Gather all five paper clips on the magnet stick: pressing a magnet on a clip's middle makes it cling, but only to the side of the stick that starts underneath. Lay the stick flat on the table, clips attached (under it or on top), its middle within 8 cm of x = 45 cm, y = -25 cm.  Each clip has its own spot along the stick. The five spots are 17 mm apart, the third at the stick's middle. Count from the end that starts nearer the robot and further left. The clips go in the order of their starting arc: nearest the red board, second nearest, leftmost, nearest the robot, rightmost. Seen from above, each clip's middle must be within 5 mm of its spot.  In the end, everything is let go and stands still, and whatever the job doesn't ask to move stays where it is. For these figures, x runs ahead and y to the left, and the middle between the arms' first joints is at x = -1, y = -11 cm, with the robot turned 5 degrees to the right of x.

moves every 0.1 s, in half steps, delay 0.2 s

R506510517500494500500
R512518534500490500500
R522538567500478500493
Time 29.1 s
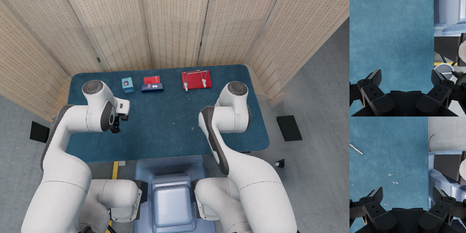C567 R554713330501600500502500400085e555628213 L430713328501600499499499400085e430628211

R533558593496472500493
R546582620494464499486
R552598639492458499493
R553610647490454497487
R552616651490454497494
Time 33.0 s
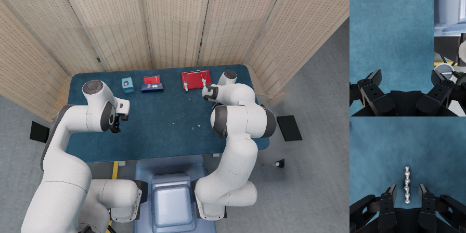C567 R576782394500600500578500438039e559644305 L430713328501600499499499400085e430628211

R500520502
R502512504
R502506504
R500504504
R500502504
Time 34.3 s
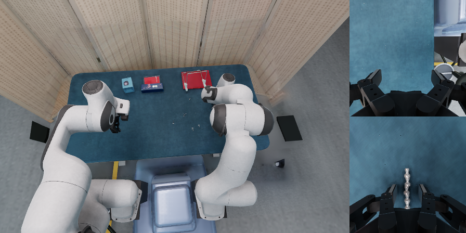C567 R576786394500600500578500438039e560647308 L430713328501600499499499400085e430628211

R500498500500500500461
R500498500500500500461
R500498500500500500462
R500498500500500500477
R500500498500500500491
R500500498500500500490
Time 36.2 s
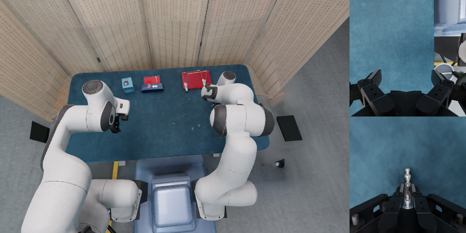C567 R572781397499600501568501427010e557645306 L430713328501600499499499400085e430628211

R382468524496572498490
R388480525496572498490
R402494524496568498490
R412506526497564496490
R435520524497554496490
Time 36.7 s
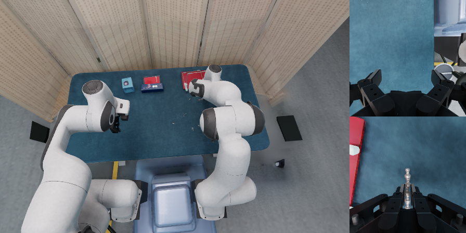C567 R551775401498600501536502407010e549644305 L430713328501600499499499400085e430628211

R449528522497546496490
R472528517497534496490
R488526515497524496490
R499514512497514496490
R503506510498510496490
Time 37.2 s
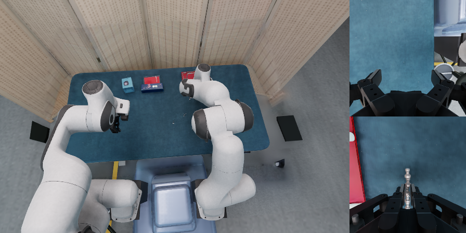C567 R538779404498600501507501400010e542647307 L430713328501600499499499400085e430628211

R503498508498508496490
R502494504498506496490
R500494504498506496490
R500496502498506496490
R500496502498504496490
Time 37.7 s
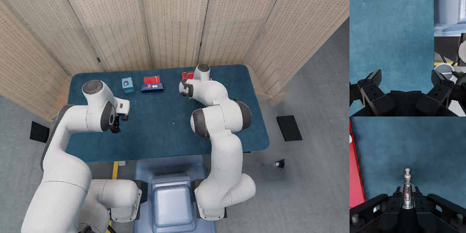C567 R538780405498600501505501400010e542649308 L430713328501600499499499400085e430628211

hold
hold
hold
R504504500
R504502500
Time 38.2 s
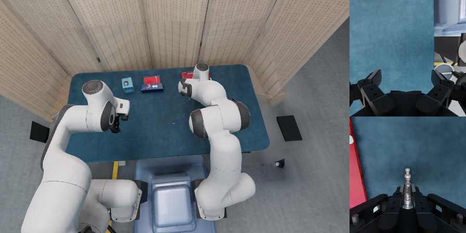C567 R538779405500600500503500400010e540649308 L430713328501600499499499400085e430628211

hold
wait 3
R500510498
R500520498
R500528498
R500526500
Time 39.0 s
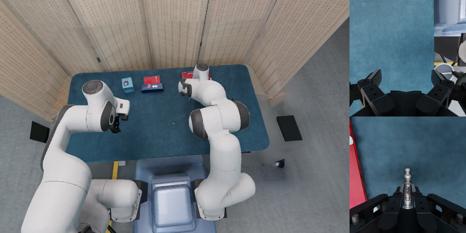C567 R538780405500600500503500400010e540650309 L430713328501600499499499400085e430628211

R500524504
R497522508
R497520508
R497518508
R495516507
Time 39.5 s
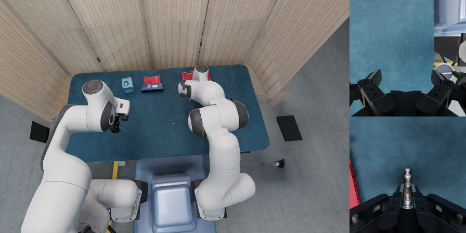C567 R539784404501600498503498400010e540652310 L430713328501600499499499400085e430628211

R495516507
R495512507
R495510507
R493506505
R495508505
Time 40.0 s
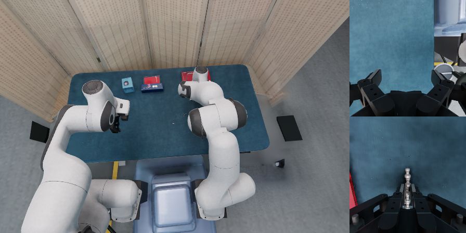C567 R539786404501600498503498400010e539653311 L430713328501600499499499400085e430628211

R495508505
R495508505
R496506503
R498506502
R498506498
R500506498
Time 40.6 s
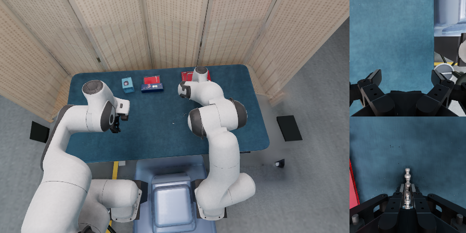C567 R538786405500600500503500400010e540653311 L430713328501600499499499400085e430628211

R500506496
R500506496
R500504496
R500494496
R500482496
R496462485500504500490
R491444477500506500490
R475430439500512500490
R461418403498518500490
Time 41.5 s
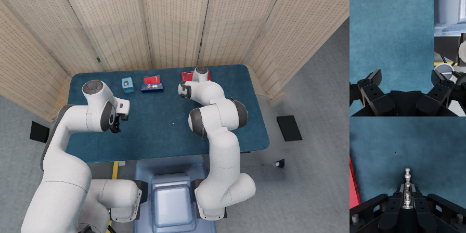C567 R538785406500600500502500400010e540651310 L430713328501600499499499400085e430628211

R448424365498522500490
R445434342498522498490
R451452341500520498490
R460468346500520498490
R475482370500516496490
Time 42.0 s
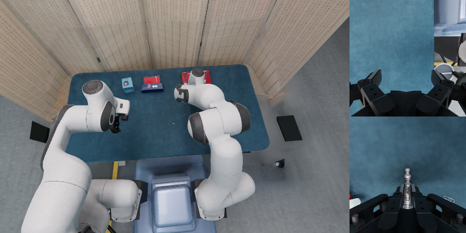C567 R528779391499600500491500400010e538643302 L430713328501600499499499400085e430628211

R487492394500514496490
R497496425500510496490
R504496448500508498490
R508488467
R509482477
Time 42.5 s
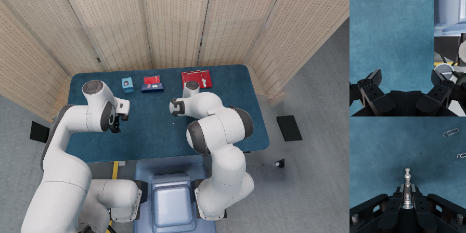C567 R522782375499600499483499401010e536637294 L430713328501600499499499400085e430628211

R506478483
R506476483
R506476483
R506478483
R504478482
R502480484
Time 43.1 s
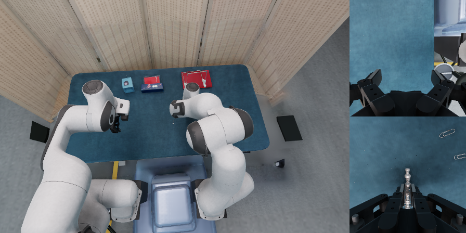C567 R523782374499600500482499402010e536637293 L430713328501600499499499400085e430628211

R499486488
R499494492
hold
R502504502
R503506504
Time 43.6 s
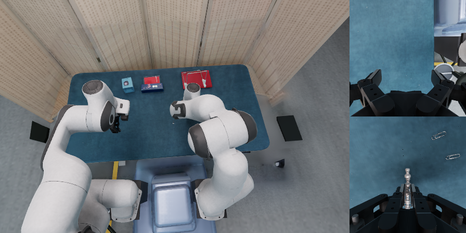C567 R523778371499600500481500402010e537635290 L430713328501600499499499400085e430628211

R503506506
R501506506
R502506504
R500506504
R500506504
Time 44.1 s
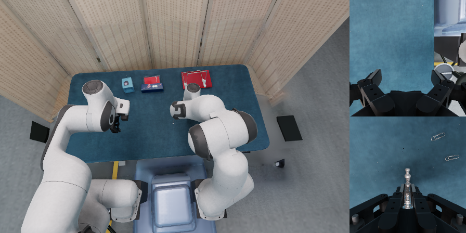C567 R523779371499600500482500402010e537635290 L430713328501600499499499400085e430628211

R499506506
R499504506
R499504506
R499504506
R499502506
R499502506
R500500504
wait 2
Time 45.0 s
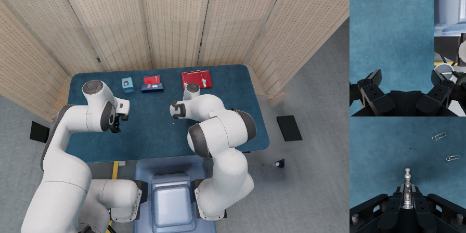C567 R523779372500600500482500402010e537635291 L430713328501600499499499400085e430628211

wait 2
R502512498
R502520498
R500528500
R498526502
R496524503
R493522505
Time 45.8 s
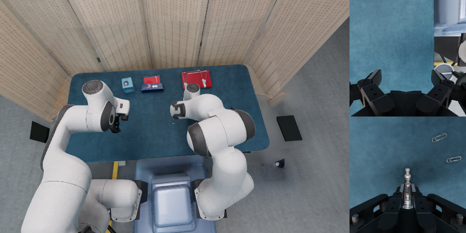C567 R524782371501600498481498402010e536636292 L430713328501600499499499400085e430628211

R493522505
R493520505
R493518507
R493518507
R493512507
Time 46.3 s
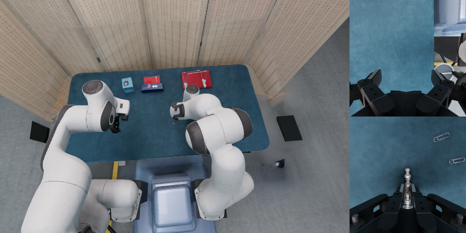C567 R524785371501600498482498402010e536638294 L430713328501600499499499400085e430628211

R493508507
R493506505
R494508503
R494508503
R494508503
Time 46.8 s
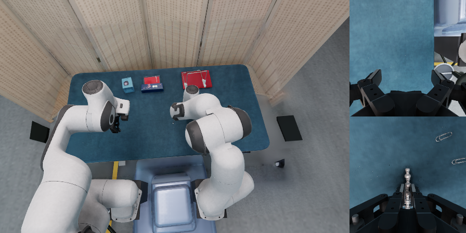C567 R524786372501600499482499402010e535638295 L430713328501600499499499400085e430628211

R496506500
R498506498
R498506496
R500506496
R500506496
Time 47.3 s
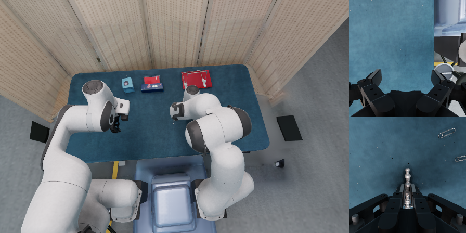C567 R524786372499600500481500402010e535639295 L430713328501600499499499400085e430628211

R500506496
R500494496
R500482496
R489462491
R480442483
R444430465
R410420445
R392430431
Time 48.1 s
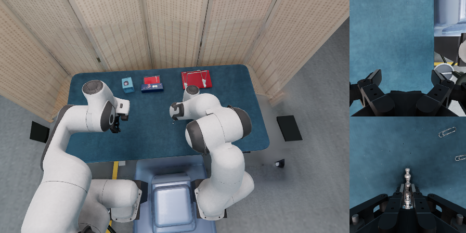C567 R522785373499600500482500402010e535638295 L430713328501600499499499400085e430628211

R391446420
R415468423
R441484435
R474492452
R493496471501500494490
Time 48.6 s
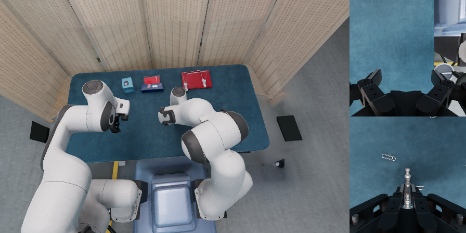C567 R500780363497600499482499402010e531635288 L430713328501600499499499400085e430628211

R506492483503500494490
R509488489503502494490
R509488491503502494490
R509486491503502494490
R509486491503500494490
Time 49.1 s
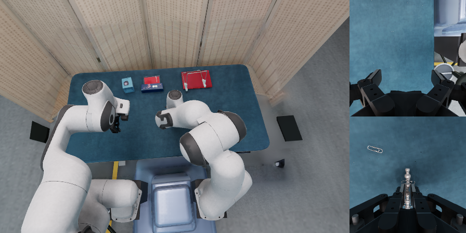C567 R498781360498600498482498402010e530635287 L430713328501600499499499400085e430628211

R509486491503500494490
R507486493
R505486493
R505486495
R505486495
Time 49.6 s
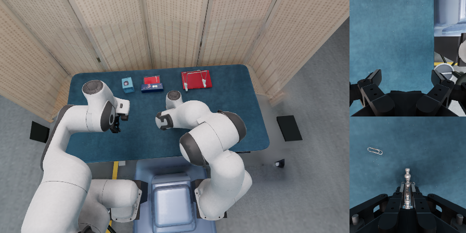C567 R499781360500600499482499402010e530635287 L430713328501600499499499400085e430628211

R504488497
R502492498
hold
hold
R500504500
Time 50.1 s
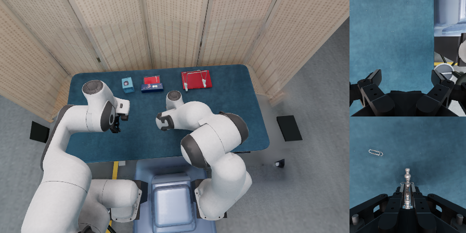C567 R500779359500600500482500402010e530634285 L430713328501600499499499400085e430628211

R500504500
R500504500
R498504500
R498504502
R498504502
R498504502
R498504502
R498504502
R498504502
R498504502
R498516504
R498526504
R498532504
R497530508
R495526511
R494524513
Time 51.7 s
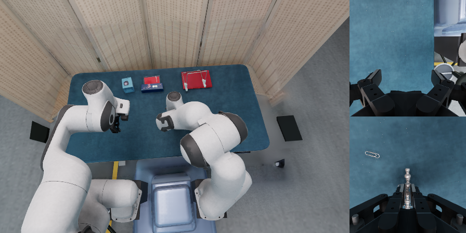C567 R500782358501600498482499402010e530634286 L430713328501600499499499400085e430628211

R494524515
R494520517
R492520517
R492520517
R492516517503502504490
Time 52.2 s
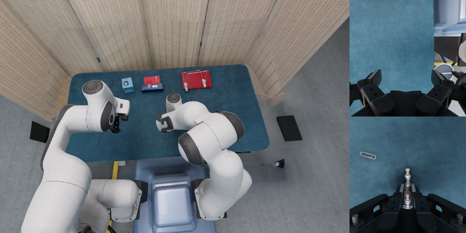C567 R500785357502600498483499402010e528636288 L430713328501600499499499400085e430628211

R494512517503502504490
R494508515503502504490
R494508513
R494510513
R494510513
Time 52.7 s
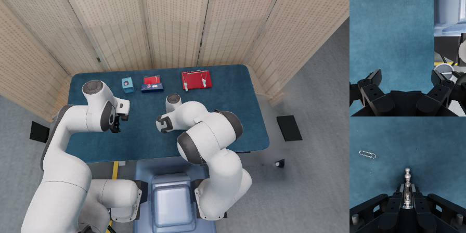C567 R500785358502600499483500401010e528637289 L430713328501600499499499400085e430628211

R497508512
R497508510
R499508506
R500508502
R500508500
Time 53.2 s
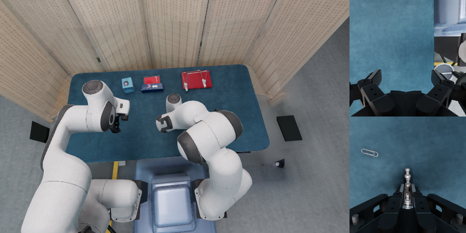C567 R499786359500600500481501402010e528637289 L430713328501600499499499400085e430628211

R502508498
R502508498
R502506498
R502494498
R502482498
R512462503
R521444509
R558432523
R590424535
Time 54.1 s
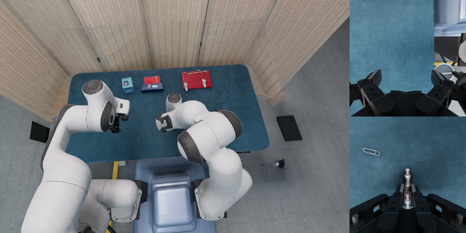C567 R499785361500600501481501402010e529637289 L430713328501600499499499400085e430628211

R612434542
R618448540
R597468530
R574484519
R544494505
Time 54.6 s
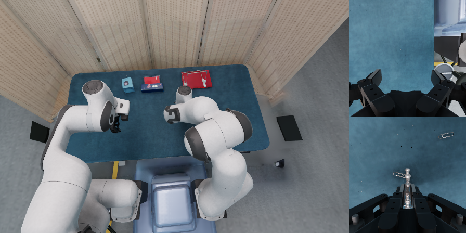C567 R517779371500600501481501402010e535635290 L430713328501600499499499400085e430628211

R522500499
R507500495
R500498496
R498494498
R498490498
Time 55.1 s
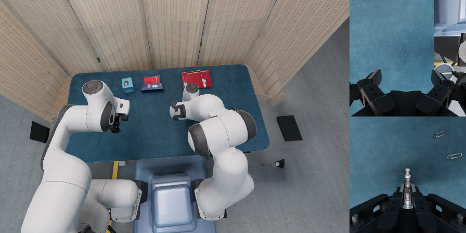C567 R523780372500600501481501402010e537635291 L430713328501600499499499400085e430628211

R498488498
R498488496
R498488496
R499490494
R499490494
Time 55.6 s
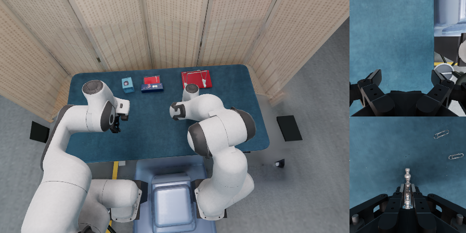C567 R523781372500600501482501402010e537636292 L430713328501600499499499400085e430628211

R499490494
R499490494
R500490496
R500492496
R502494496
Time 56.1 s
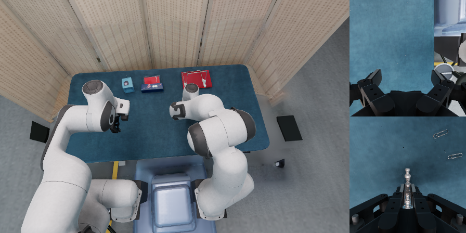C567 R522780372500600500482500402010e537635292 L430713328501600499499499400085e430628211

R502498496
R503502494
R503504494
R503504494
R503502494
R500502496
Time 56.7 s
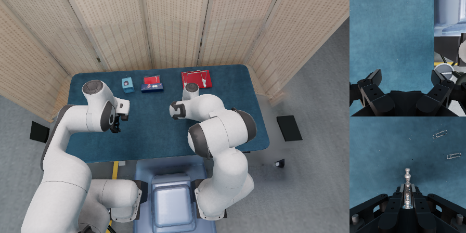C567 R523779372500600500482500402010e537635291 L430713328501600499499499400085e430628211

hold
hold
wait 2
R500512502
R500522502
R500530502
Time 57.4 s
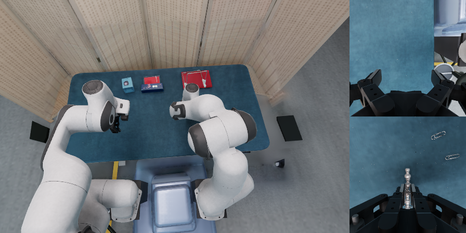C567 R523779371500600500482500402010e537635291 L430713328501600499499499400085e430628211

R500530502
R497534506
R497538508
R495542509
R495540509
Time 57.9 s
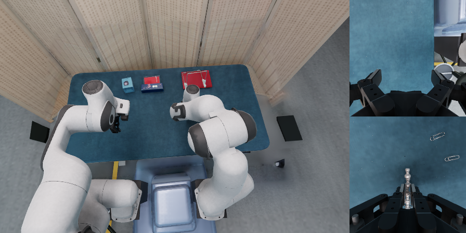C567 R523781370500600500482500402010e537635291 L430713328501600499499499400085e430628211

R497540510
R497540512
R497534512
R496530514
R496526514
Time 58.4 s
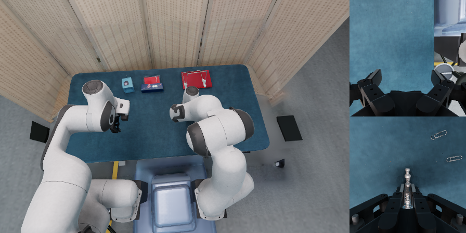C567 R523784370500600500482501402010e536637293 L430713328501600499499499400085e430628211

R496522514
R496522516
R496522514
R496522514
R498518514
R498510514
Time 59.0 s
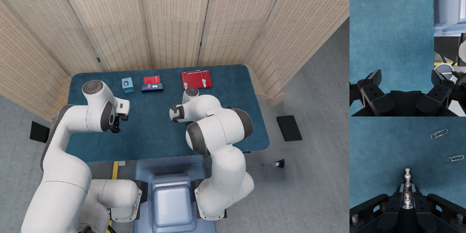C567 R523786370500600500482500402010e536637294 L430713328501600499499499400085e430628211

R501510508
R500510502
R500508500
R500508498
R500508498
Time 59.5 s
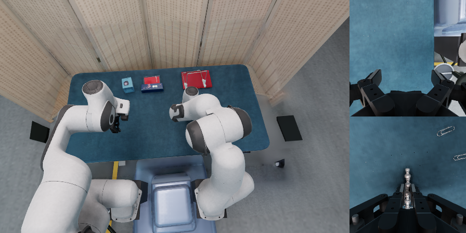C567 R523786372500600501482501402010e535638295 L430713328501600499499499400085e430628211

R500496498
R500482498
R485458494
R469436490
R428428479
R393426469
R388444462
R398466461
R435486468
